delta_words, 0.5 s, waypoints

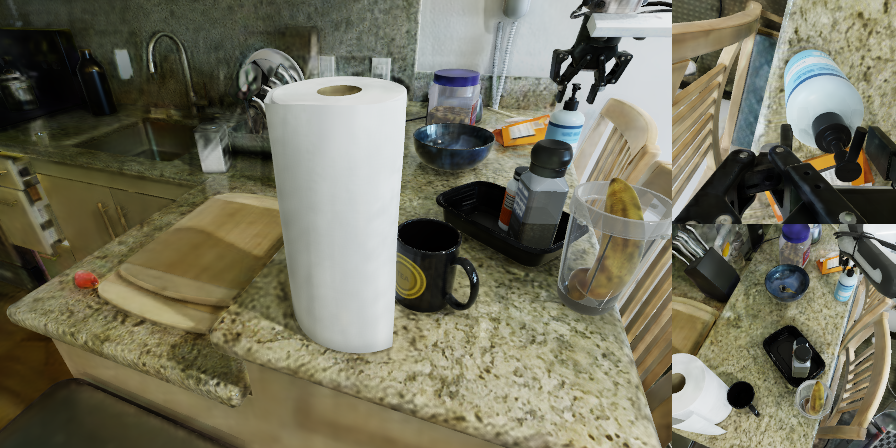R 502 219 843, -1 99 13, -99 -3 14, 58. Camera 373, -1 53 85, 100 2 0

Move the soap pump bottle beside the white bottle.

R left 4 down 7 away 1 ccw 1 tipleft 1 close 1
